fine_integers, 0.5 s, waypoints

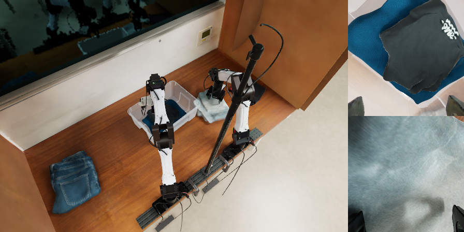R 335 -366 52, 0 1 -100, -91 -42 0, 69. L 403 38 212, 16 -9 -98, 81 -56 18, 69. Camera -261 422 1248, 45 -34 -82, -60 -80 0
33518,-36626,5173,-26425,16847,127,6885,40257,3808,21208,26500,13818,1517,6912

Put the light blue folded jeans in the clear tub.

33316,-36581,4760,-26550,16795,276,2739,40252,5536,23221,26577,12953,2163,7007
